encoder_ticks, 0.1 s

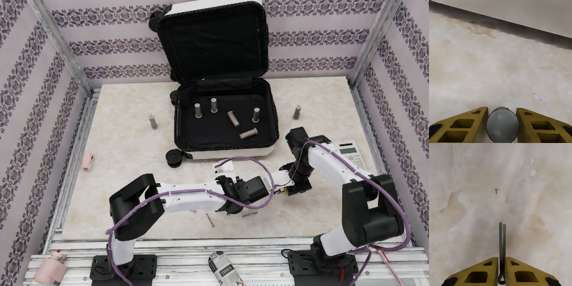R joints 12 84 52 -58 -12 -97, 218 -223 64, -6 18 -98, 95 32 0, 3. L joints -66 111 74 -38 -39 -80, 241 -30 69, 66 5 -75, 22 -97 13, 20. Camera -174 -15 977, 54 3 -84, -2 -100 -4
2180,3009,2641,1386,1915,947,3,1294,3313,2892,1612,1604,1143,20

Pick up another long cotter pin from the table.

2179,3009,2646,1375,1917,943,0,1291,3327,2854,1578,1557,1144,0
